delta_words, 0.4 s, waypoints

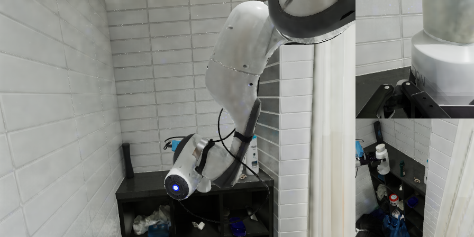R 85 287 728, 31 16 94, 95 0 -32, 64. Camera 738, -1 13 99, 100 7 0

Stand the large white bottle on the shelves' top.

R left 5 down 7 away 115 tipaway 0 close 40
